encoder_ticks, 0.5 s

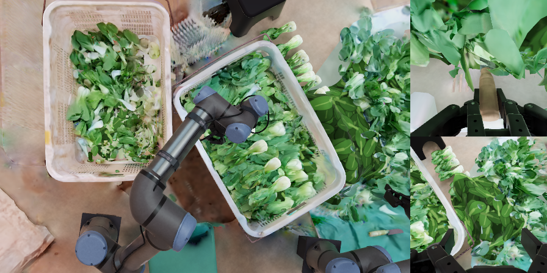R joints -71 -54 -112 -76 83 14, 376 -539 605, 48 3 -88, 3 -100 -1, 88. L joints -120 -133 -60 -117 104 18, 466 133 322, -41 52 -75, -80 -60 3, 26. Camera 443 310 1896, 1 -12 -99, 13 -98 12
1237,1434,771,1186,2992,2210,88,678,538,1369,717,3229,2248,26

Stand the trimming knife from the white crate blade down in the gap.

1237,1434,771,1186,2992,2210,88,678,536,1361,726,3229,2248,0
